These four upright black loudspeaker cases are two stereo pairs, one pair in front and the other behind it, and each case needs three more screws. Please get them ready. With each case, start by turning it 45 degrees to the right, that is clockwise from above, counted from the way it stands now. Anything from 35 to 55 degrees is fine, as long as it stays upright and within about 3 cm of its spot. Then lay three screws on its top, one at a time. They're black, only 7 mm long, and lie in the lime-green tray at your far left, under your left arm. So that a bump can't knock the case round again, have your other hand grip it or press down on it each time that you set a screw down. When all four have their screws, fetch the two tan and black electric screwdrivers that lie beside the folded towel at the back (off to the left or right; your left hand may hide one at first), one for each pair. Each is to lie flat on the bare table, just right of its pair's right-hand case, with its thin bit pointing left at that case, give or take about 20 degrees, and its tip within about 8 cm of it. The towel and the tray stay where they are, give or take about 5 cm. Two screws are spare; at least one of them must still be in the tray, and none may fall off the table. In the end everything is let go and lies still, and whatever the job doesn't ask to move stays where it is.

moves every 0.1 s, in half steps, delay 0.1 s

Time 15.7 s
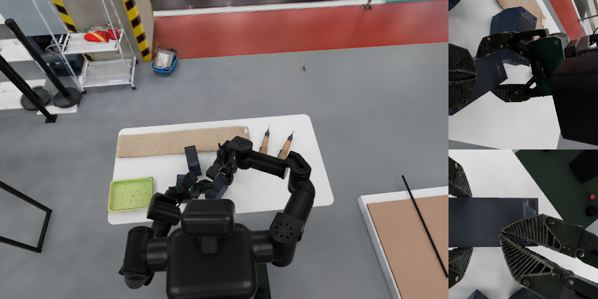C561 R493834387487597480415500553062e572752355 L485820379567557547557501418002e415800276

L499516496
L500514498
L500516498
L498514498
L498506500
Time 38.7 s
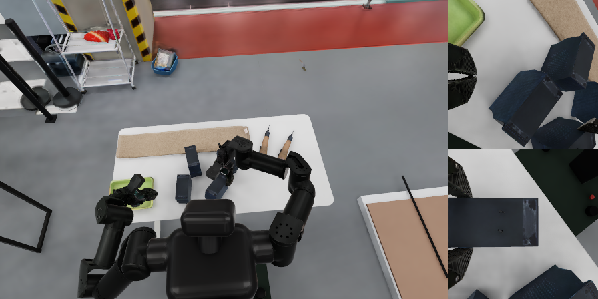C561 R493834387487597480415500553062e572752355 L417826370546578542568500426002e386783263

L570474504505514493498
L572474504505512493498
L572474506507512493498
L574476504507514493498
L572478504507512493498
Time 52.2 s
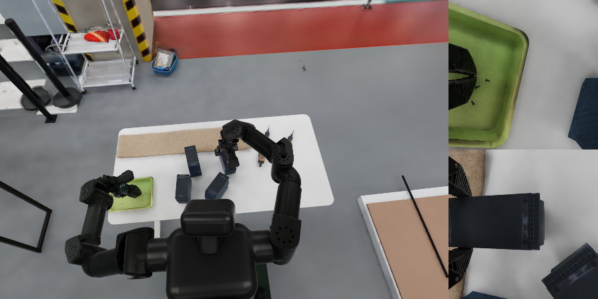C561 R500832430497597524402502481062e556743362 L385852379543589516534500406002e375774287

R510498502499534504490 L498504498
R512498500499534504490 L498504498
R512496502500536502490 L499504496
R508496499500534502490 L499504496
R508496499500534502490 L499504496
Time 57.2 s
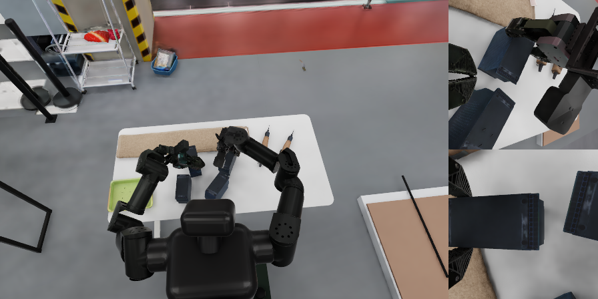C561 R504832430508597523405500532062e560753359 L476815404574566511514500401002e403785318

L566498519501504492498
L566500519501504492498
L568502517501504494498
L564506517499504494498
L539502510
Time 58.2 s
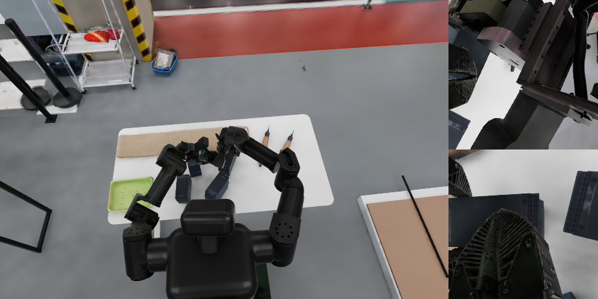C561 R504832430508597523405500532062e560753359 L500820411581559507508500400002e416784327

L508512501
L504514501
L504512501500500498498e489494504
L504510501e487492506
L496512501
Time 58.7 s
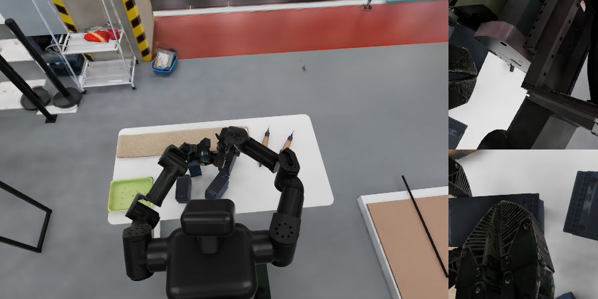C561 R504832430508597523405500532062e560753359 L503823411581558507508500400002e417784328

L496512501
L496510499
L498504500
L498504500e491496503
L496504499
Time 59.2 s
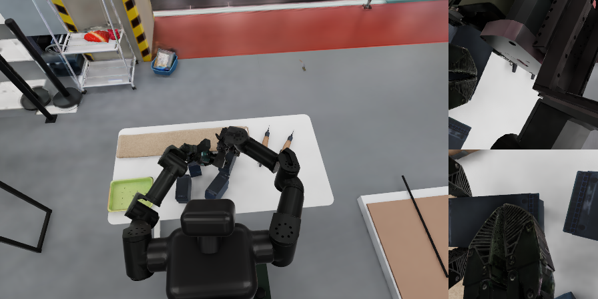C561 R504832430508597523405500532062e560753359 L503824412582557507508500400002e416783328

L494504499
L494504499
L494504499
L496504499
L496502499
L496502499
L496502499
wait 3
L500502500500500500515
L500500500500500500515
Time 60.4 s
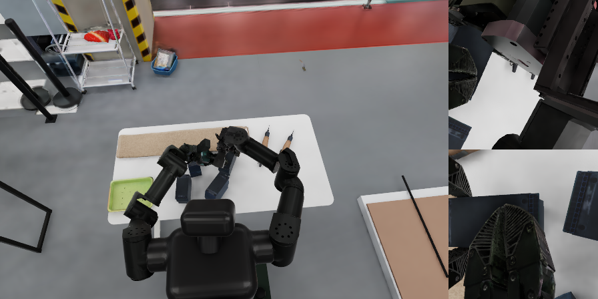C561 R504832430508597523405500532062e560753359 L502824412582557507508500400004e414783329

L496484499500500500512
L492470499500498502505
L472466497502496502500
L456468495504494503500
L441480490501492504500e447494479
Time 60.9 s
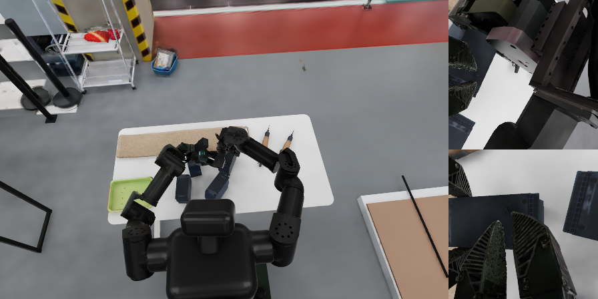C561 R504832430508597523405500532062e560753359 L495821411579560509512500401016e410782327

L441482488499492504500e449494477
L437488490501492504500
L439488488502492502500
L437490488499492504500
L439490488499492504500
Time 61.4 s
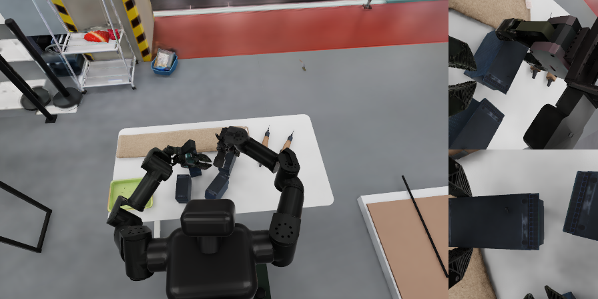C561 R504832430508597523405500532062e560753359 L478820408575565515520499402016e398781320

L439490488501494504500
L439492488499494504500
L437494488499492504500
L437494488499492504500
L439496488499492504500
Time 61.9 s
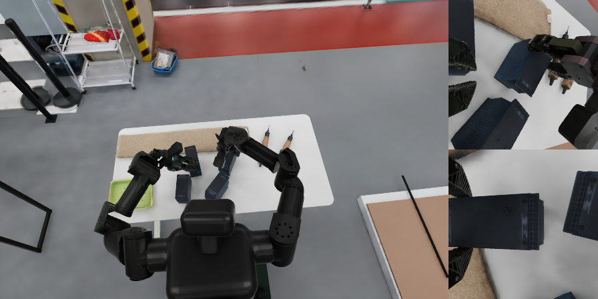C561 R504832430508597523405500532062e560753359 L460820404570569520528499404016e389779312

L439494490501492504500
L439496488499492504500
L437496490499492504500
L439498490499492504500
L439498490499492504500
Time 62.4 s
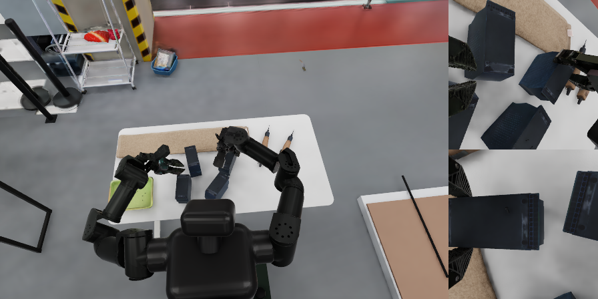C561 R504832430508597523405500532062e560753359 L443821401564573524536500407016e381775305

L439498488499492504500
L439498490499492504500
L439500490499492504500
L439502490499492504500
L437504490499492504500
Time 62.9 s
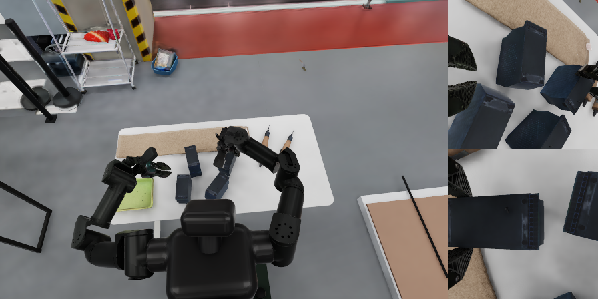C561 R504832430508597523405500532062e560753359 L425823398558577527543500410016e375771298

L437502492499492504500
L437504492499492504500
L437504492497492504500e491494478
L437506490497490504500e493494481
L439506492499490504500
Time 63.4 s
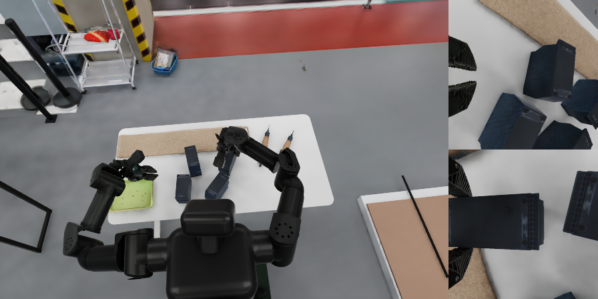C561 R504832430508597523405500532062e560753359 L408825395552580530550499414016e371767292

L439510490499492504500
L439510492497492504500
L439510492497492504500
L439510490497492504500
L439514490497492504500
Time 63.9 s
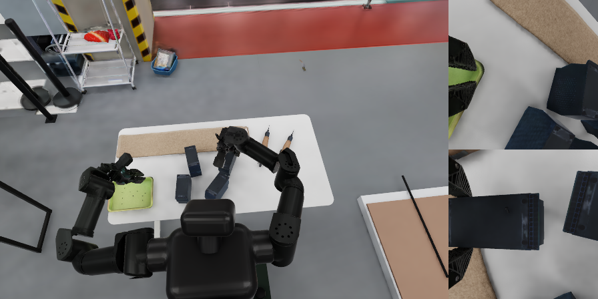C561 R504832430508597523405500532062e560753359 L390829392545584531557500418016e369764288

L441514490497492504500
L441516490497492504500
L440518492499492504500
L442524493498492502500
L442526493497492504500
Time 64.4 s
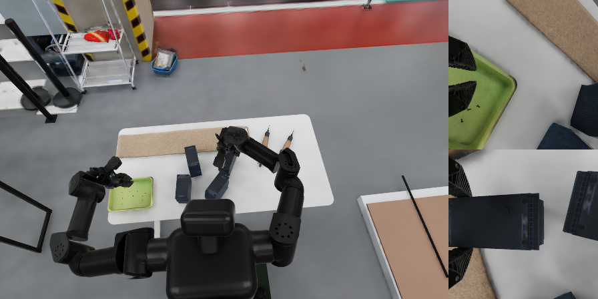C561 R504832430508597523405500532062e560753359 L374835389539587532563500423016e367763287

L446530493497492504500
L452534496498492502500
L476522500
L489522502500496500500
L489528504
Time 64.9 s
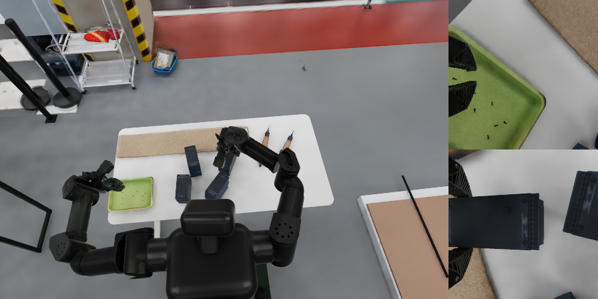C561 R504832430508597523405500532062e560753359 L362842386534589531568499427016e368764288

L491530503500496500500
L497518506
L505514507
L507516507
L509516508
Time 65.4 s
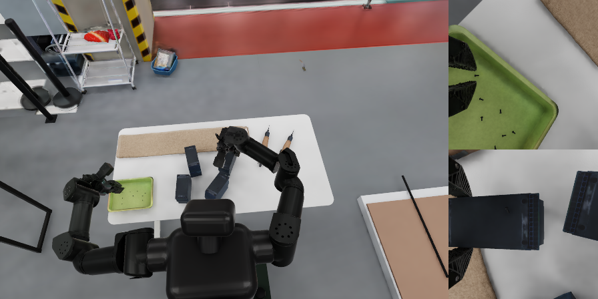C561 R504832430508597523405500532062e560753359 L360849386533589531570499428016e369766289

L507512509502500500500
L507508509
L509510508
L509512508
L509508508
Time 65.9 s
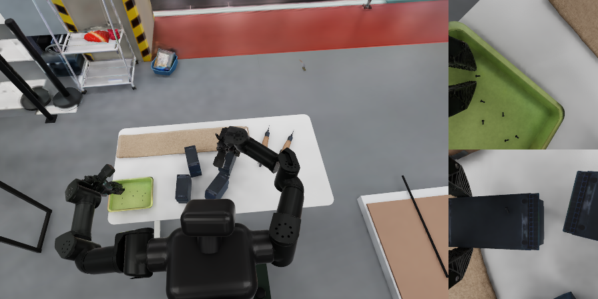C561 R504832430508597523405500532062e560753359 L360852386532590531570500429016e370767290

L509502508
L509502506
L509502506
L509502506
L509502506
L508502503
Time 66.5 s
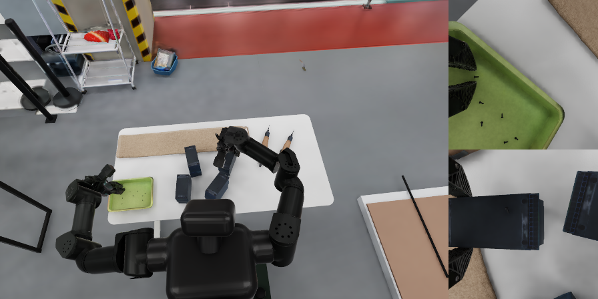C561 R504832430508597523405500532062e560753359 L360852386532589531570500429016e371768290

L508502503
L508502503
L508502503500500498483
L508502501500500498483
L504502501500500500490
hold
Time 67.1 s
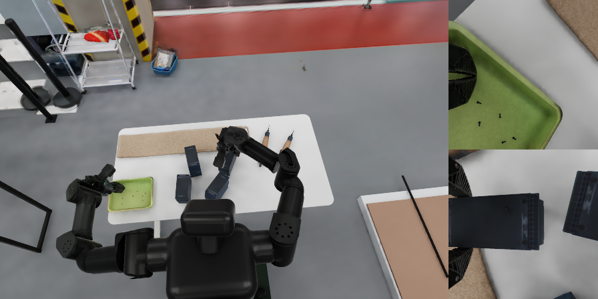C561 R504832430508597523405500532062e560753359 L360852387532589532570500429002e371768291

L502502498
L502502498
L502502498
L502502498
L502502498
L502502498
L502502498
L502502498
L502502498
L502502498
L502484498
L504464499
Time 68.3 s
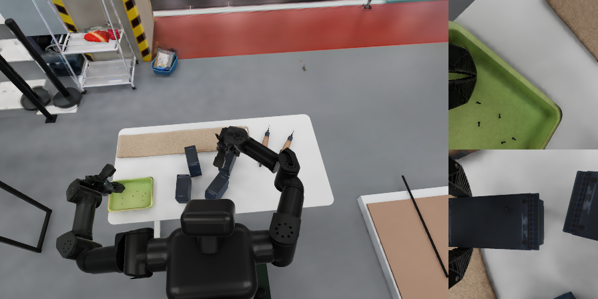C561 R504832430508597523405500532062e560753359 L361852386532589531570500429002e370767290

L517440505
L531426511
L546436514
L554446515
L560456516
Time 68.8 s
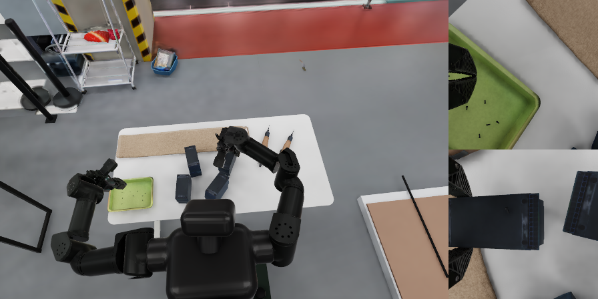C561 R504832430508597523405500532062e560753359 L369839388532590531571499429002e368764288

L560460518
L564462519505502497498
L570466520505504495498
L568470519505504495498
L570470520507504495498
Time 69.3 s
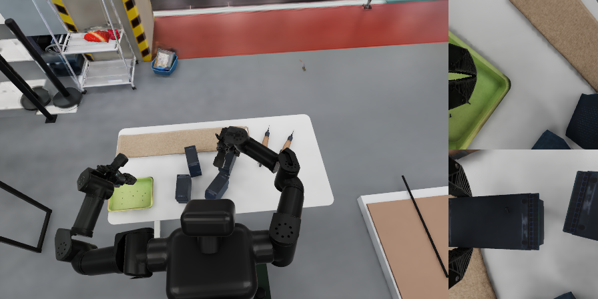C561 R504832430508597523405500532062e560753359 L385831391534588532570499428002e369765289

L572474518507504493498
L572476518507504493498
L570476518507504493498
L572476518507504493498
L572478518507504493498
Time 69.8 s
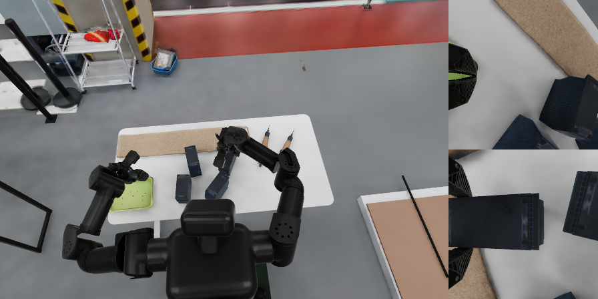C561 R504832430508597523405500532062e560753359 L402827395539585536568500427002e372769292

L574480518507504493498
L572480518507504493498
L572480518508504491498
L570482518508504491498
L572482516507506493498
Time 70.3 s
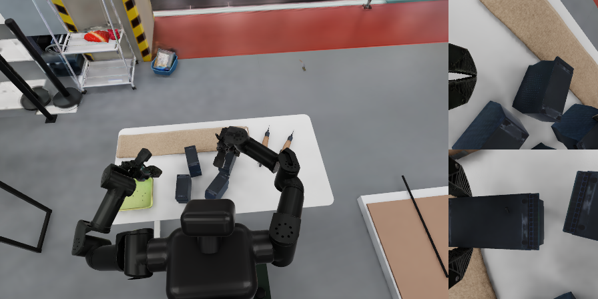C561 R504832430508597523405500532062e560753359 L420824399545580539566500425002e378775295

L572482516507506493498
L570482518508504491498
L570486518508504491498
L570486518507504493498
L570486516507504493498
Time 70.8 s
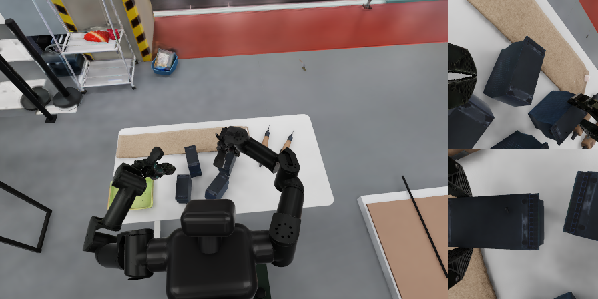C561 R504832430508597523405500532062e560753359 L437822403551575542563500423002e384781300

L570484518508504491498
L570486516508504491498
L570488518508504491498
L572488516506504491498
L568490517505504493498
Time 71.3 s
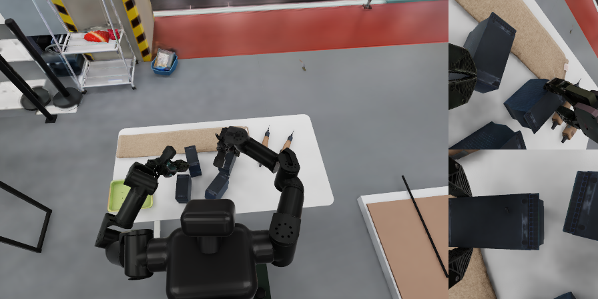C561 R504832430508597523405500532062e560753359 L455820407558569544561499421002e393786304

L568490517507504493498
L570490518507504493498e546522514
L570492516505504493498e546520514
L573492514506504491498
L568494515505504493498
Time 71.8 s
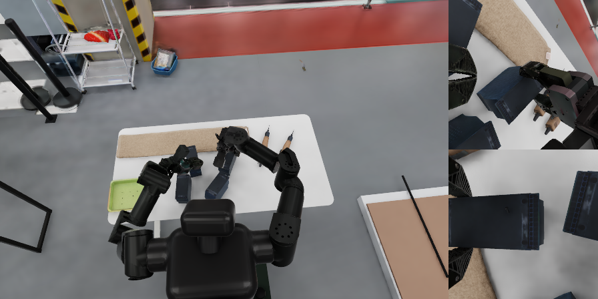C561 R504832430508597523405500532062e560753359 L473819411563563546559500419002e404791308

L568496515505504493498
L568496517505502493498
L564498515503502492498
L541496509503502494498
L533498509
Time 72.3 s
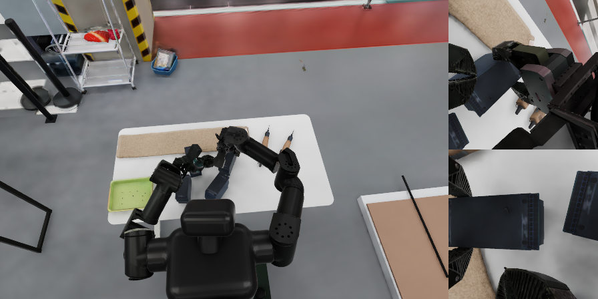C561 R504832430508597523405500532062e560753359 L489819414567558546557499418002e413793311

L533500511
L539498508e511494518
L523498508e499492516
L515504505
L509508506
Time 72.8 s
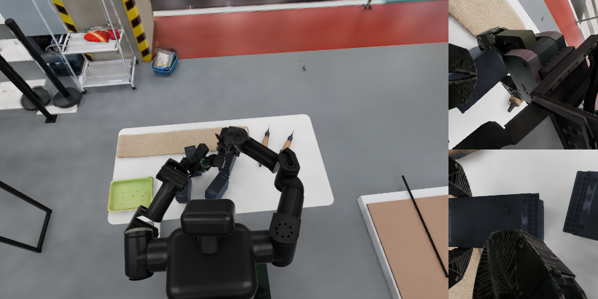C561 R504832430508597523405500532062e560753359 L496821415567558546557500418002e416793314

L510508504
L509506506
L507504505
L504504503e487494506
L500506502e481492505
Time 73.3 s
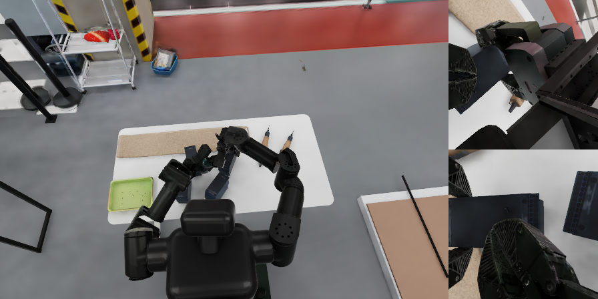C561 R504832430508597523405500532062e560753359 L498824416567557546557499418002e416793314

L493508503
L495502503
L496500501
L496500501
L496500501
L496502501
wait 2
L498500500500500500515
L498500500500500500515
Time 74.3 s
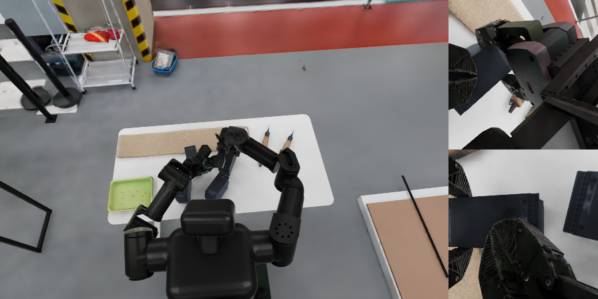C561 R504832430508597523405500532062e560753359 L498824416568557546557500418004e414792315

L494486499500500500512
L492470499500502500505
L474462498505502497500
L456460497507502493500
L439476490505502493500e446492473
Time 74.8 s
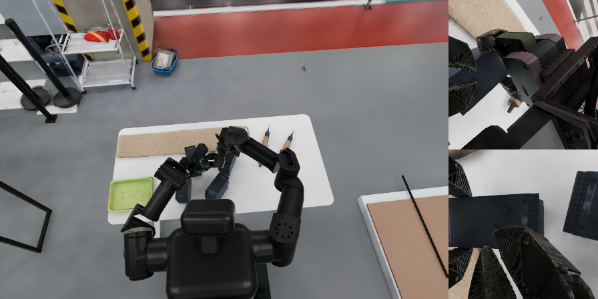C561 R504832430508597523405500532062e560753359 L492819415569556547556500417016e410791313

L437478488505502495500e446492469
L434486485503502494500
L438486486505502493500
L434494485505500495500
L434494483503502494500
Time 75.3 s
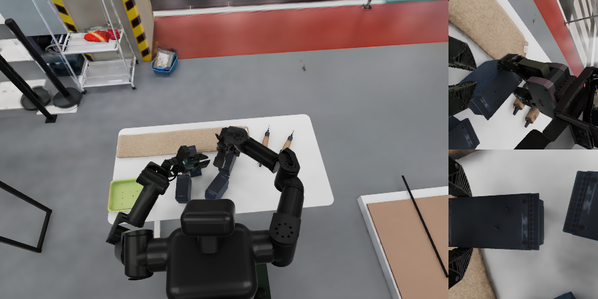C561 R504832430508597523405500532062e560753359 L475816412572550548555500417016e398789304

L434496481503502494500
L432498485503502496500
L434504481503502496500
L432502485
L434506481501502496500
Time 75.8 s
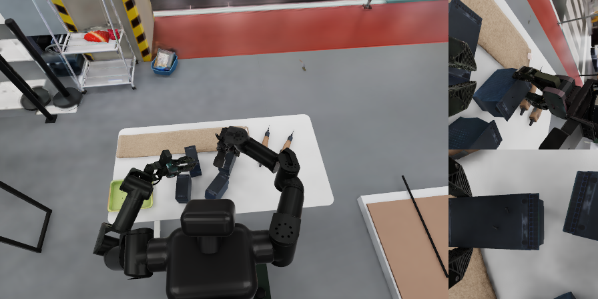C561 R504832430508597523405500532062e560753359 L457816408574547547554500416016e389786295

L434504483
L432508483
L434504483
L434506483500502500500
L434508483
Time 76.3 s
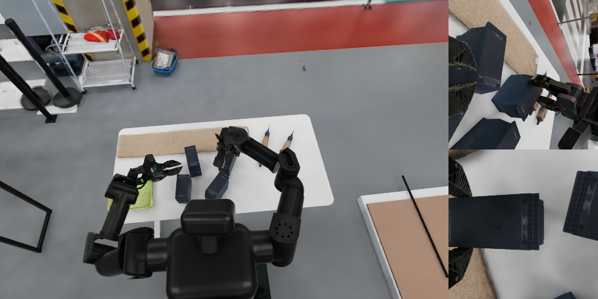C561 R504832430508597523405500532062e560753359 L440818403576546546552500415016e383782288

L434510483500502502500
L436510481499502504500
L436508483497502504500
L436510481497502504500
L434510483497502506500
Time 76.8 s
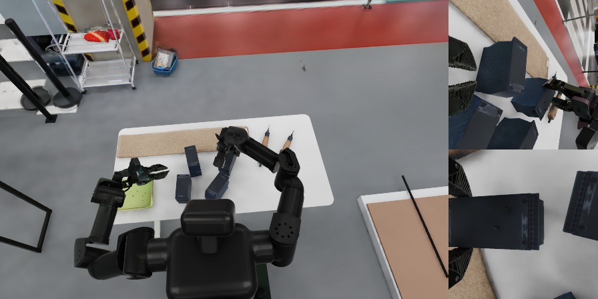C561 R504832430508597523405500532062e560753359 L422821399575549544551500414016e378778285

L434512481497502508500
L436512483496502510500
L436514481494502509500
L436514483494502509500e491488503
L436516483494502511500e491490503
